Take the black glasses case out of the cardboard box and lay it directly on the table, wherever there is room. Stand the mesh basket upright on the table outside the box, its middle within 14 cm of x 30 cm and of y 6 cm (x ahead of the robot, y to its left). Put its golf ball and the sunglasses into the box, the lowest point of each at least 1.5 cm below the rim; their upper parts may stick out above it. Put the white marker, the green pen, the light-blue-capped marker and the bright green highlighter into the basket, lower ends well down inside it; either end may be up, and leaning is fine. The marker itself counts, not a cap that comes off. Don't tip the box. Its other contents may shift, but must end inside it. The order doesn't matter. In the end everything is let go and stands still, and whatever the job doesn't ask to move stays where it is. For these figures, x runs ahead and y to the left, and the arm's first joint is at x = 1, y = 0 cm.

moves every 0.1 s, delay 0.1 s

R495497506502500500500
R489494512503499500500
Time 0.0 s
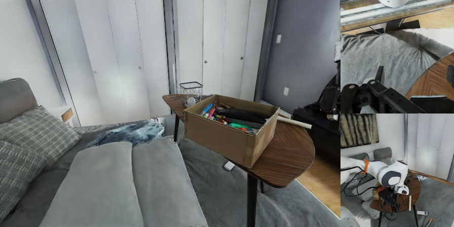C526 R608564334492593465401489494088e621461244

R475487527508499500500
R461480540512498500500
R448475553515499499500
R440474560516499499500
R436476564516499500494
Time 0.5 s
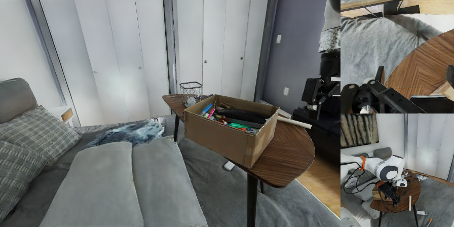C526 R595558347494598480401491488088e621460247

R435479566516498500494
R434483568516499500483
R434485569516499500488
R433488569516499500479
R433489569516499500488
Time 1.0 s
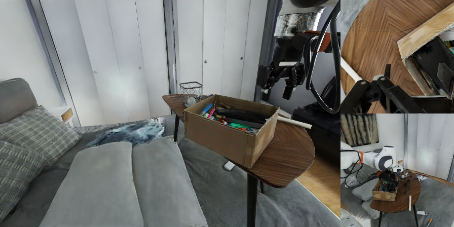C526 R572551370495600504402495482069e617457258

R434491570516498500477
R435492572516498499487
R435494573517498499483
R435495573517498499492
R434497573517498499494
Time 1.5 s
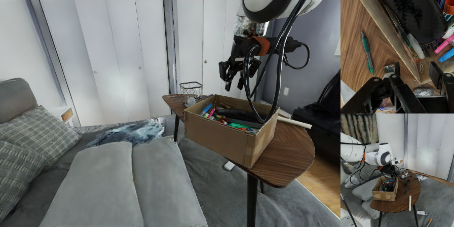C526 R548548394494596526403500477040e609455276

R434498574517498499500
R434499575517498500500
R434500576518499500500
R437501573517499501500
R439501570516499501500
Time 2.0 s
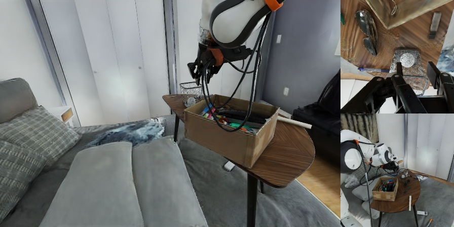C526 R525548417495588547404508474040e600459296

R450501556512499502500
R460500545509499502500
R474498530506500501500
R485495520504500501500
R492494512503501501500
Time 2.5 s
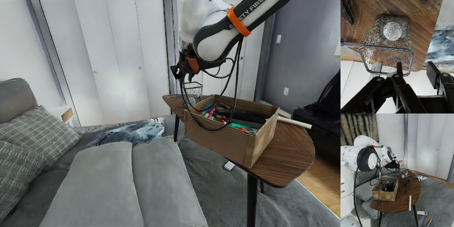C526 R512550431493583556404510473040e595465310

R496494509
R497495507
R498496506
R498497505
R499499503
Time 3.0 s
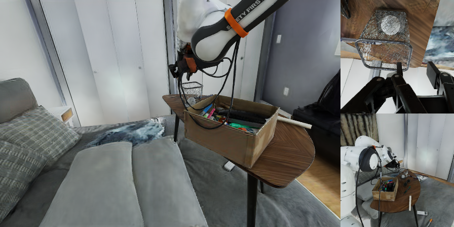C526 R512548433493582557404510474040e594466311

hold
hold
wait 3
R500505503
R500509506
R499520514
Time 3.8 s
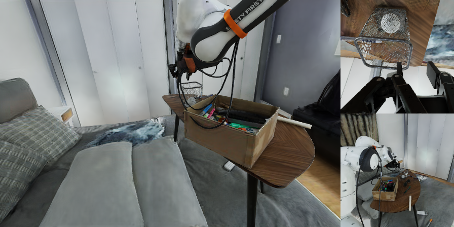C526 R512549434493581558404510474040e593467313

R497529521
R495533524
R494534525
R493525520
R493515515
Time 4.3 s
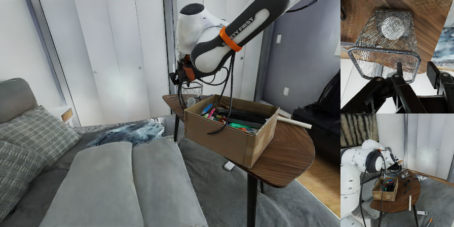C526 R512560440494582557404511475040e591471318

R494505509
R495499505
R497497503
R498498502
R499499501
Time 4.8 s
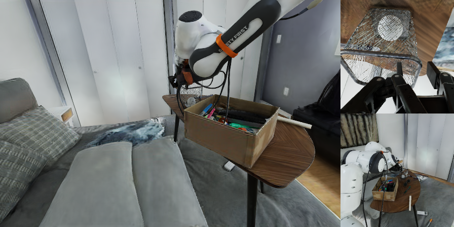C526 R511562442494582557404511474040e590474321

hold
R499500500500499500460
R500500500500500500460
R500500500500500500463
R500500500500500500473
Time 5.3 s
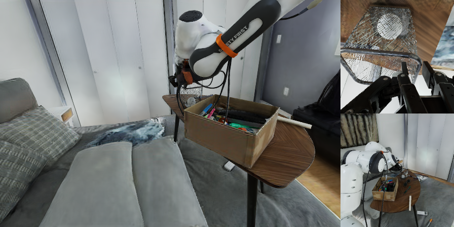C526 R510562443493582558404510474018e590474321

R500500500500500500482
R500500500500500500492
R500500500500500500495
R500500500500500500495
R500500500500500500495
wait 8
R500496500
R500491500
R503477495499496498495
R505464490498492496495
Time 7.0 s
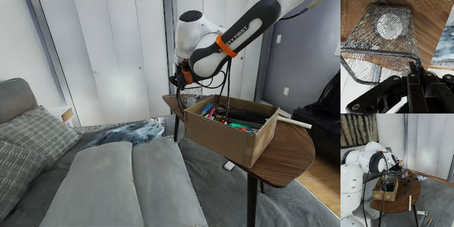C526 R510561443493581558404510474005e591473320

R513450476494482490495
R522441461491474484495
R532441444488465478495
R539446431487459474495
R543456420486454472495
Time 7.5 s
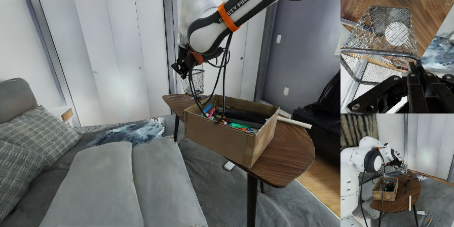C526 R514543435491587549419522445005e595466312

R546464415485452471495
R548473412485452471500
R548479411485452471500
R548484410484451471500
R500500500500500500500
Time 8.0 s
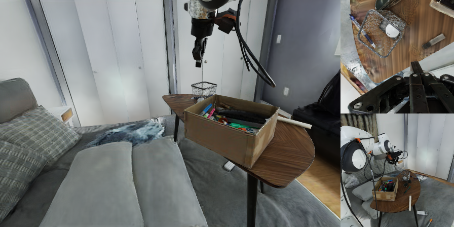C526 R529530410501595531474531408000e600458296

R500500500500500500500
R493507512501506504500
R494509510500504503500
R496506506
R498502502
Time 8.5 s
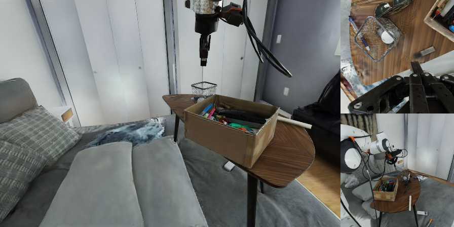C526 R529530409501595532474531408000e601457292

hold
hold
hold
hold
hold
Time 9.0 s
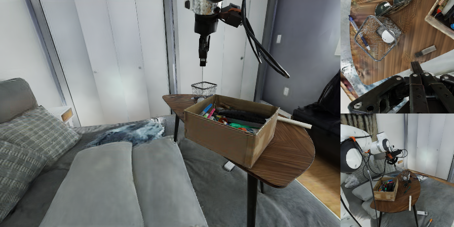C526 R529530410501595532474531408000e601458293

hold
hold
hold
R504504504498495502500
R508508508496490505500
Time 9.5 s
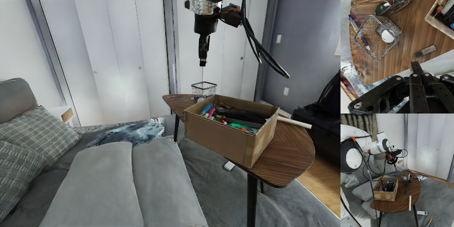C526 R529530410501595532474531408000e601458293

R515516517493478511514
R515517517493478511509
R522522523492473514507
R516518517494477512500
R517521521492472515529
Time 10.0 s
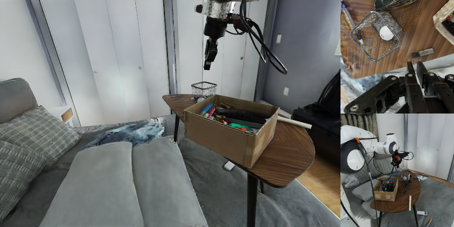C526 R536536416483596520494519402009e603459298

R513517519494473515530
R518521527491466519529
R514517522492471516520
R518519529490466519511
R519522533489461522500
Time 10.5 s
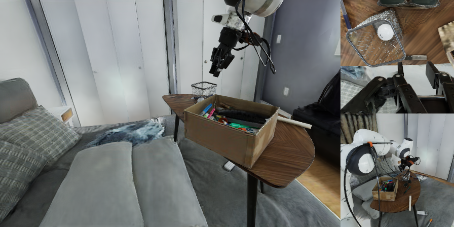C526 R545544424462593501524510403040e606464311

R515519531490463522500
R512517531492470520500
R502510523496480514500
R492501514498487510500
R487494505500492506500
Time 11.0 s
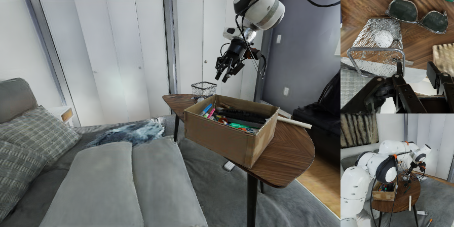C526 R553552432450584477551507414040e610476330

R487490500500494505500
R490490498500495504500
R492493497500495504500
R493497498500497503500
R496500499
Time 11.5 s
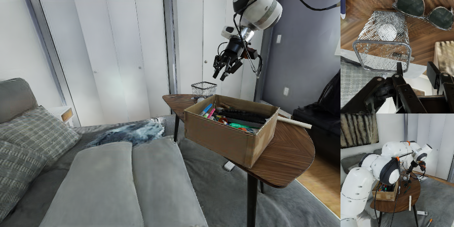C526 R550549432448582475554509417040e610479333

R499502500
hold
hold
hold
hold
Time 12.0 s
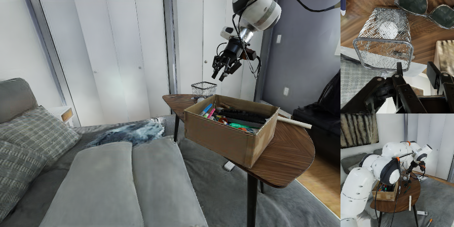C526 R550550432448581475555509417040e610480333

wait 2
R497504498
R493508496
R487519493
R481528491
R479533491
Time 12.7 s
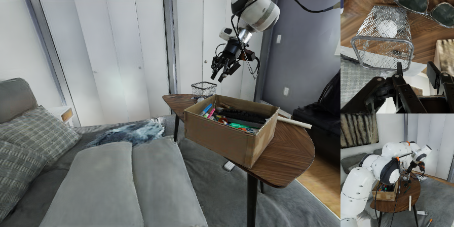C526 R547553431448581473556508417040e609480333

R480534492502502500500
R486526494502502500500
R491519496502502500500
R496510498502502500500
R498506500502502500500
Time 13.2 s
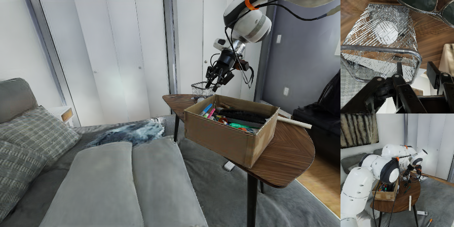C526 R542561428448581473555508417040e607480333

R499503500503502500500
R499503500
R499503499
R499503499
R499501497502501500460
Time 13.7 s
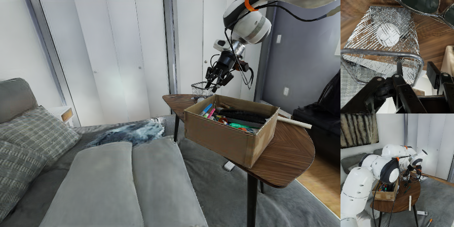C526 R541562429447581475554509416040e607480333

R500499496501500500460
R500497496500500500463
R501497498500500500473
R502498500500500500482
R502500501500500500492
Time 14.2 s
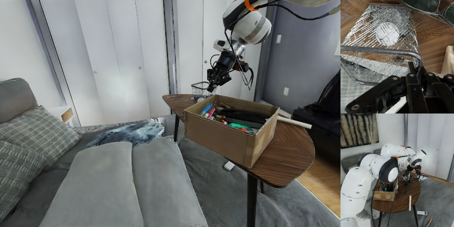C526 R541562428448582476554510416005e607479332

R501500501500500500494
R501500501500500500495
R500500501500500500495
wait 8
R500496501
R499491500
R499476494
R499461487
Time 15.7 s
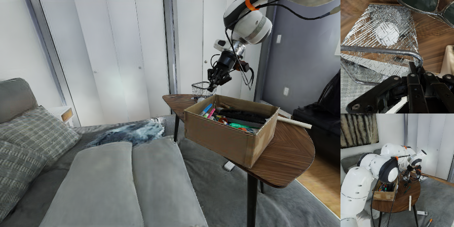C526 R541561428447582476554510416005e608477330

R501443473
R503431459
R507426446497501499495
R511427436497502499495
R516438427499500494495
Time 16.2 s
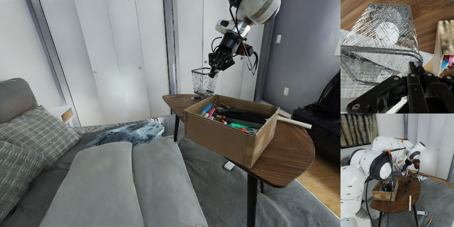C526 R541538419448582477556513418005e607469318

R519448422502498489495
R523467414507494479495
R527483409512490470495
R530501406517486461495
R531513405520484457495
